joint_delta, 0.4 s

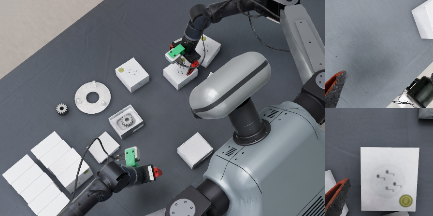R joints 28 140 -82 -3 -65 -31, 470 -177 91, 1 34 -94, 100 -4 0, 91. L joints -20 112 -28 20 63 -53, 217 204 131, -1 -42 -91, -51 -78 37, 91. Camera -81 399 1390, 32 -28 -90, -66 -75 0

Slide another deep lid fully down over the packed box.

R495494512480508510501 L500497501504498501501
